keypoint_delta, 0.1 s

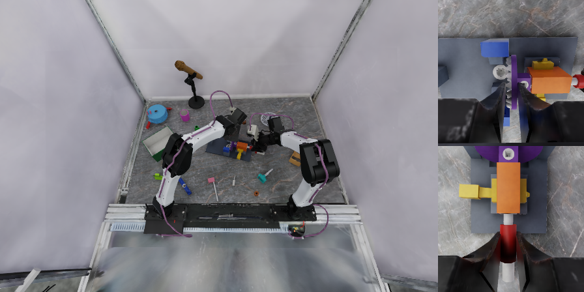R 140 911 507, -72 66 21, 27 -1 96, 20. L 32 877 547, 14 87 48, 96 -1 -28, 14. Camera 971, -4 87 50, 100 5 0

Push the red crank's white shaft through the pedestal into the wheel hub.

R490502504505498518494498480 L500500500486500504513500496
